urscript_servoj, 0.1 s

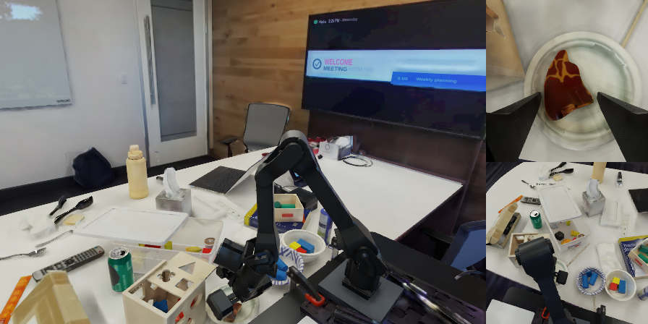R joints 37 128 33 26 10 37, 260 160 26, 38 7 -92, -1 -100 -8, 73. Camera -177 565 659, 68 -66 -34, -69 -73 3
servoj([0.6458, 2.2383, 0.5759, 0.4531, 0.1696, 0.6377])
rq_move(38)

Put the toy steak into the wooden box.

servoj([0.6462, 2.2543, 0.5825, 0.4642, 0.1699, 0.6350])
rq_move(42)
